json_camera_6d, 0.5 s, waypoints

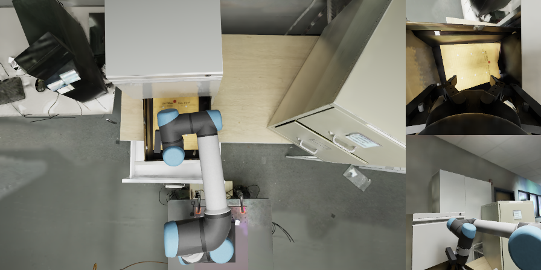R -127 -14 1176, -9 -31 95, 12 -95 -30, 85. Camera 1502, 0 -6 -100
{"arm": {"position": [-0.127, -0.014, 1.176], "rotation": [-0.989, -0.084, -0.121, 0.117, -0.946, -0.302], "gripper": 0.085}}

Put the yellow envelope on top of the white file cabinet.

{"arm": {"position": [-0.150, 0.014, 1.269], "rotation": [-0.992, 0.031, 0.118, -0.042, -0.995, -0.092], "gripper": 0.085}}
